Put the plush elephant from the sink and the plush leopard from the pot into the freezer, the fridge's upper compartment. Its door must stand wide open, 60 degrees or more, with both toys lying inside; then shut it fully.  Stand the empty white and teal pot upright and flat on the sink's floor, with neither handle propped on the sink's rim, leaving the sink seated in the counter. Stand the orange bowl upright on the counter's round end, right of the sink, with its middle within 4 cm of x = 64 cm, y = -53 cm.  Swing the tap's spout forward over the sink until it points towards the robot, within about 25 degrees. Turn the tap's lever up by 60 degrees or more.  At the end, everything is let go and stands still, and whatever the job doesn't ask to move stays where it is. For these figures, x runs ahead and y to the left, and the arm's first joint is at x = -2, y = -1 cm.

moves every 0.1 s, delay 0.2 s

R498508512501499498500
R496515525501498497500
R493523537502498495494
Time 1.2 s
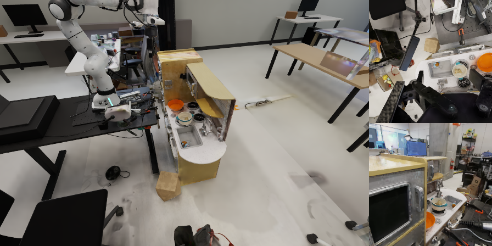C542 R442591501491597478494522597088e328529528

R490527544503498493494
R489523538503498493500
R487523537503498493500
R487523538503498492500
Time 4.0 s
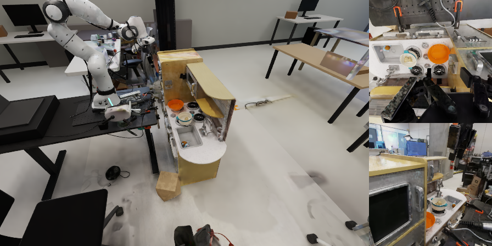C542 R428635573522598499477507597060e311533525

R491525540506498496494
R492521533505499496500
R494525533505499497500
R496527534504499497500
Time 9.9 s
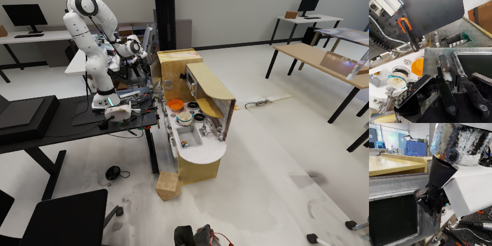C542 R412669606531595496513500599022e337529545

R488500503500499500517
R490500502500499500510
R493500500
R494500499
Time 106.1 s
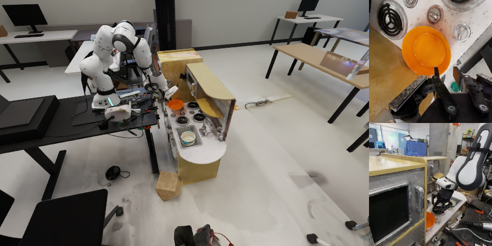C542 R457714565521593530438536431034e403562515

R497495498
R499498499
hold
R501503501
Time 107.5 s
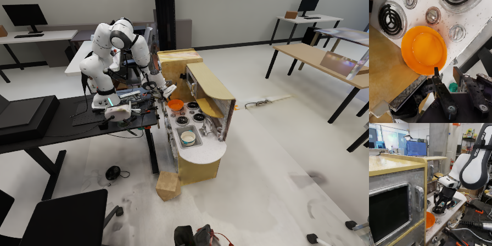C542 R455712564521594528438535430034e401559516

hold
hold
hold
hold
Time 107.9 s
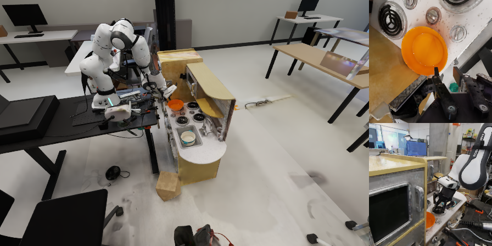C542 R456712564521593529438535430034e402560515

hold
R500510499501499500500
R501520498
R503534497503499500500
R506544497504499500500
R507543499504499499500
R509540504503499499500
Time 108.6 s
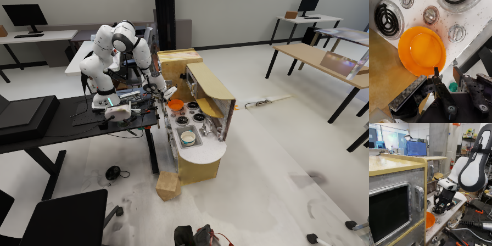C542 R456718563519594529437535430034e405565514

R509534507502499498500
R509528508501499498500
R509522509501498497500
R507515507501498497500
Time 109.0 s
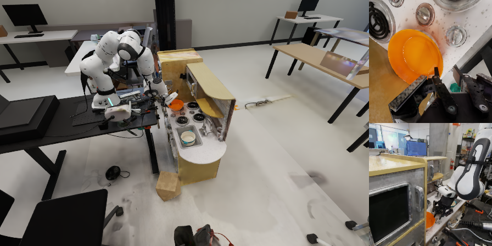C542 R457729564519593532436536432034e410575512

R506512504
R505511502
R504510502
R504510503
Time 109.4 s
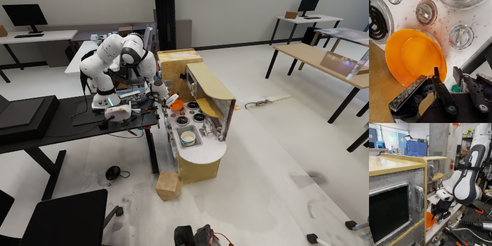C542 R459733566519593532437537432034e413580514

R503511504
R503510503
R502508502
R502505501
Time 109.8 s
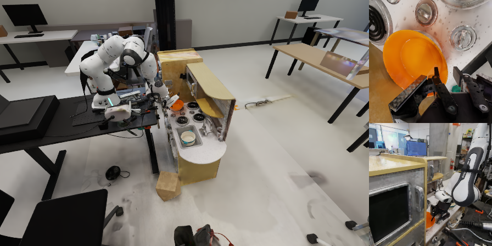C542 R459736567519593532437537432034e414582514

R501503500
hold
hold
hold
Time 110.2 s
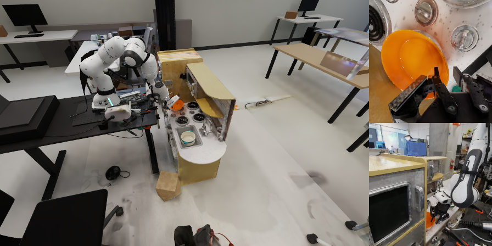C542 R460737567520593533437537432034e414584514

hold
hold
hold
hold
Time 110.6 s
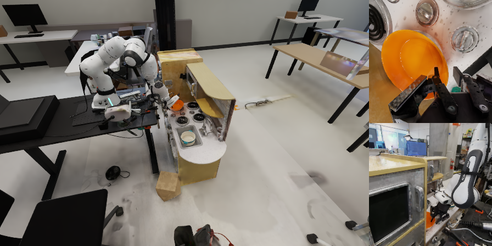C542 R460737567521592533439538431034e415584515

hold
hold
R501499500500501501466
R500499500500501501466
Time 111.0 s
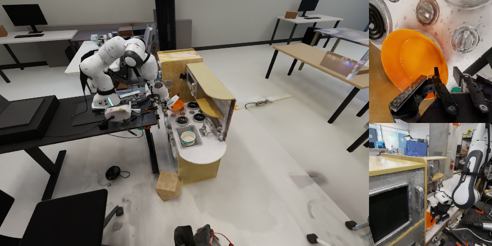C542 R460737567521592533439538431034e415584515

R500499500500501501469
R499499500500501501479
R499499500500500501489
R499500500500500501495
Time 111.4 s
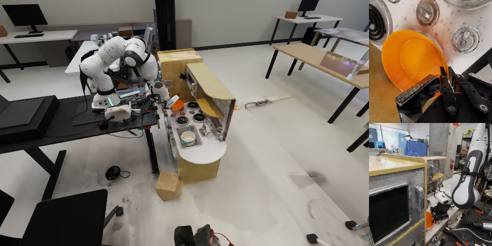C542 R460737567521592533439538431005e415584515

R499500500499500501495
R499500500499500501495
hold
hold
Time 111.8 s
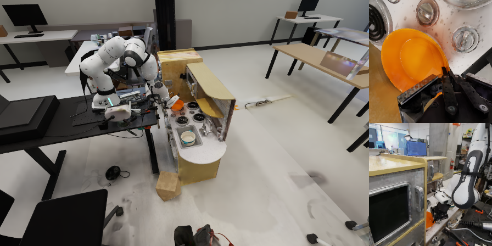C542 R460737567521592533438538431005e415584515

hold
hold
R497490497
R495479496
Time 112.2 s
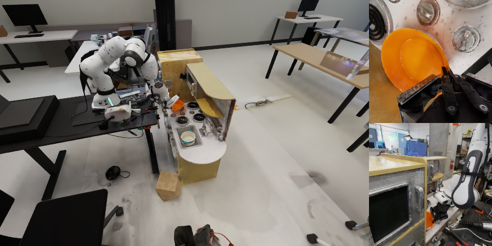C542 R460737567521592533438538431005e415584515

R494464491500502500495
R492451486500504500495
R496452479499510499495
R501458472498516499495
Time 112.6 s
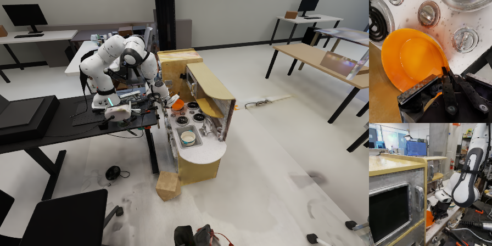C542 R461732566521593531437538432005e413579516

R507471469497521499495
R512481468496525498495
R516488471496526496495
R518491473495526495495
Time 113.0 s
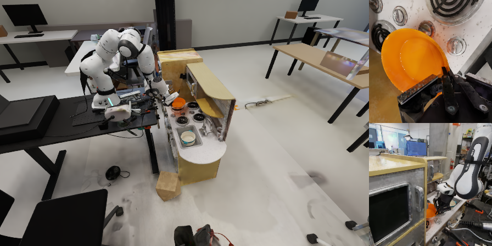C542 R464723557526594524425535444005e409571518

R518493472495526496495
R519493469494526496495
R521493463494526496495
R523494459494526497495
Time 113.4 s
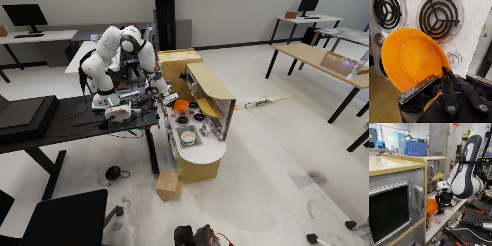C542 R469723549532594511413534463005e409568528

R521495455495524498495
R518498452495523499495
R512500460497518500495
R510502459498517501495
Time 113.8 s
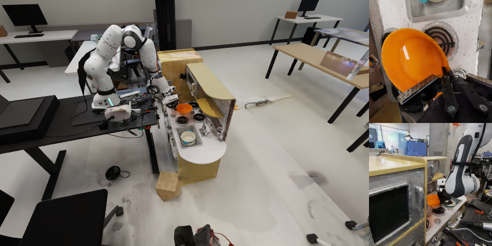C542 R476721537535593496407534484005e409568536

R508504457499517501495
R508505454499517501495
R508507452499516501495
R508509451500515501495
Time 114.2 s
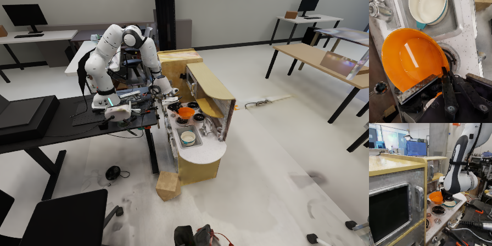C542 R480719523533593488406534502005e409568537

R508511451500514501495
R506512462501510501495
R506514460501509501495
R506514457502510500495
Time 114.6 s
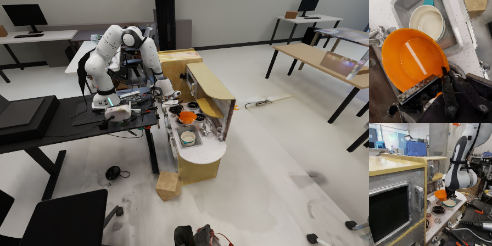C542 R482719511531594484407533513005e409569535

R508515451502511500495
R506514460502508500495
R507515459503507499495
R508515459503507498495
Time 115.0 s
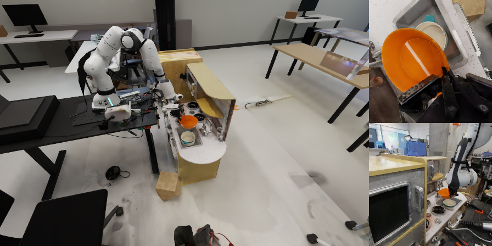C542 R485720498530594482409534524005e410571528

R509516455504508498495
R507515465503506498495
R509516464504505498495
R511516463504506497495
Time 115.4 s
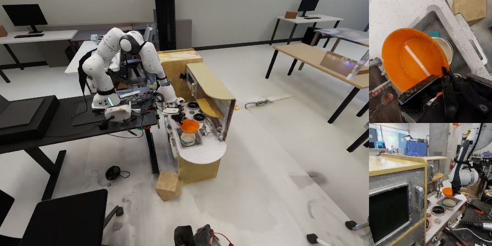C542 R487721487530593481412535531005e411573522

R514517458504506496495
R511516465504505497495
R513518465503506498495
R517519464503507498495
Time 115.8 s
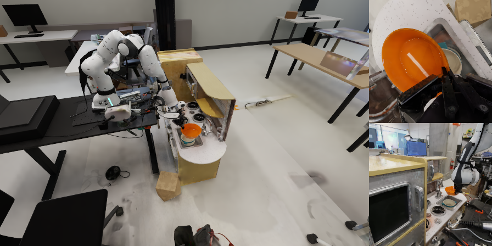C542 R491721477532593481415537538005e411576514

R522519462503508498495
R517519469502506498495
R519521466501507499495
R522523464501508499495
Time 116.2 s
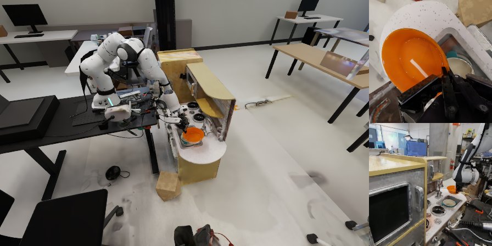C542 R497723467532593481419537545005e412581509

R527524461501510499495
R522522468500508499495
R524524468500508500495
R524526469500508500495
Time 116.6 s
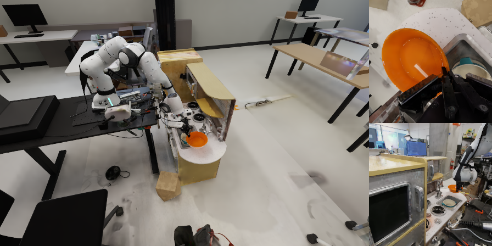C542 R503724458531593479423537552005e414588508

R525527469500508500495
R518524477500506499495
R513529481500504499495
R508533485500504499495
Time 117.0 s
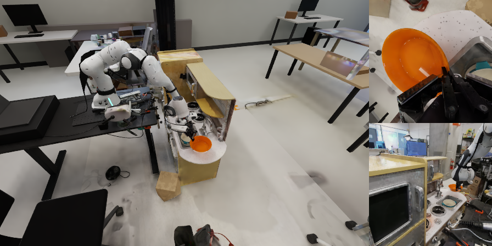C542 R511727451529593477427537557005e416596508

R506534485500503500495
R504533486
R502531489
R499528491
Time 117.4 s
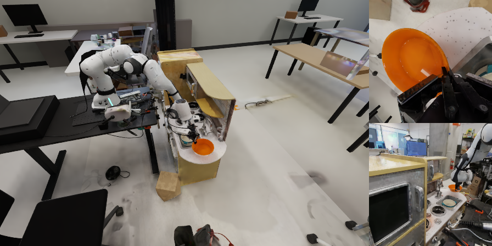C542 R514731449528593476428537559005e417603507

R497527493
R495526493
R494526493
R493525493
